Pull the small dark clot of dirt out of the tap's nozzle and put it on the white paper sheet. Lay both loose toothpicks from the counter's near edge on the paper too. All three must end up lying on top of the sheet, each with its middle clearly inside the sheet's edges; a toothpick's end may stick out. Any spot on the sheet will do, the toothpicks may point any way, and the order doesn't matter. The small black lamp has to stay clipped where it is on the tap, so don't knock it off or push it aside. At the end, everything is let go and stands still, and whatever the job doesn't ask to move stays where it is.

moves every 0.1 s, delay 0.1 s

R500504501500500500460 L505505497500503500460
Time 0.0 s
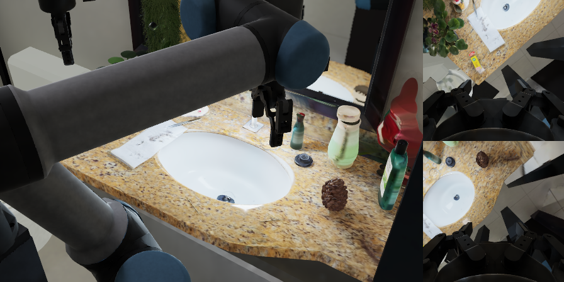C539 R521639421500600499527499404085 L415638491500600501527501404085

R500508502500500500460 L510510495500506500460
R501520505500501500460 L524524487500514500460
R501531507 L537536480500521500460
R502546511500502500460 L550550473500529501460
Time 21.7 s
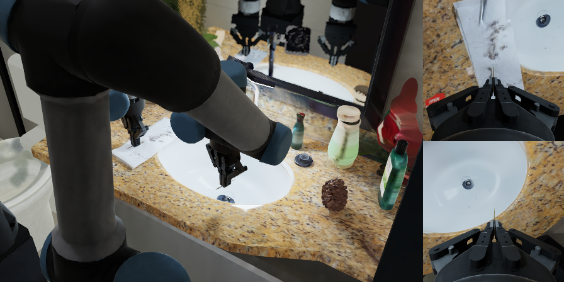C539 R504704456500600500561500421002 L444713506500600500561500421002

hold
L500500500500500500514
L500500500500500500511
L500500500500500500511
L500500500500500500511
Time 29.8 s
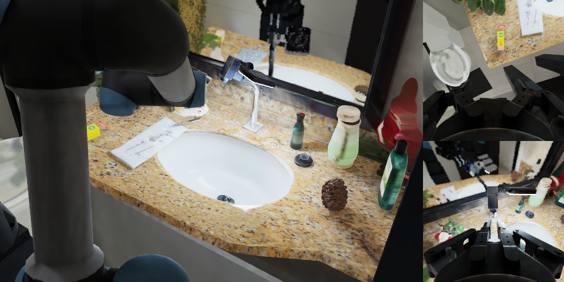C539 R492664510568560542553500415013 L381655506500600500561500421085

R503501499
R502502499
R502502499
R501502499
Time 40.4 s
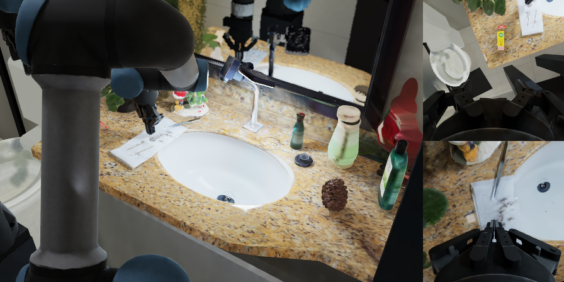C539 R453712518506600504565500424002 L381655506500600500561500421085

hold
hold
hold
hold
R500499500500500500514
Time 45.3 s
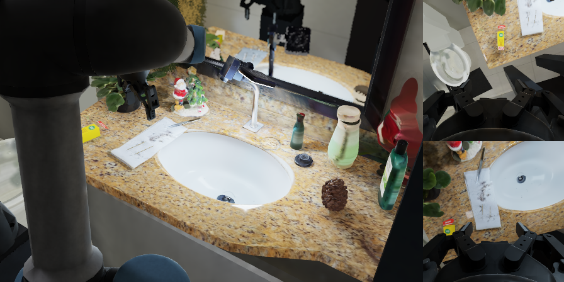C539 R452682497505600504565500424085 L381655506500600500561500421085

hold
hold
hold
hold
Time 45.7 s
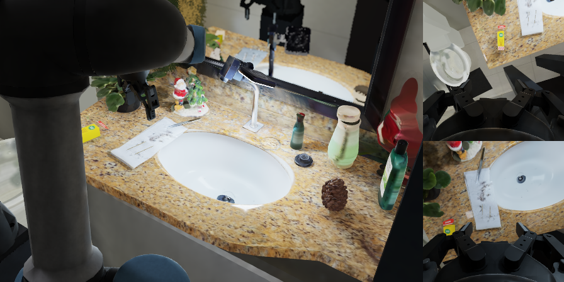C539 R452682497505600504565500424085 L381655506500600500561500421085

done
